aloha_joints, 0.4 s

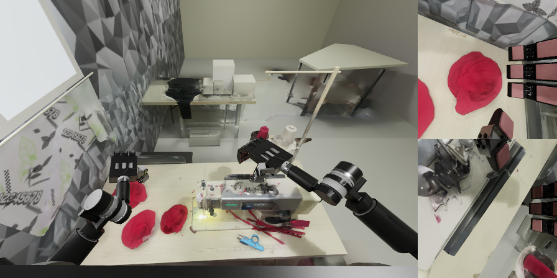R joints 140 -59 -138 -94 31 26 18, 584 -189 239, 2 87 -49, 92 -21 -33, 86, tips -31 88 164, 3 179 202, -3 204 178, -1 224 149. L joints 59 77 124 86 45 -56 130, 624 392 144, 64 -44 -63, -44 -88 17, 42, tips -22 -99 157, -31 -140 156, -36 -161 132, -36 -179 105. Torso joints 13. Base. Camera 107 0 883, 73 1 -68, 0 -100 -1
[1.037, 1.338, 2.156, 1.507, 0.794, -0.971, 2.267, 0.34, -0.022, -0.099, 0.157, -0.031, -0.140, 0.156, -0.036, -0.161, 0.132, -0.036, -0.179, 0.105, 2.448, -1.025, -2.417, -1.643, 0.545, 0.461, 0.319, 0.74, -0.031, 0.088, 0.164, 0.003, 0.179, 0.202, -0.003, 0.204, 0.178, -0.001, 0.224, 0.149, 0.013, 0.000, 0.000, 0.000]

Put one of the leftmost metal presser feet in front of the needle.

[1.037, 1.338, 2.156, 1.507, 0.794, -0.971, 2.267, 0.34, -0.023, -0.098, 0.157, -0.031, -0.140, 0.156, -0.036, -0.161, 0.132, -0.036, -0.179, 0.105, 2.306, -1.110, -2.270, -1.709, 0.314, 0.560, 0.330, 0.49, -0.028, 0.090, 0.163, -0.023, 0.151, 0.177, -0.029, 0.173, 0.153, -0.026, 0.193, 0.126, 0.013, 0.000, 0.000, 0.000]
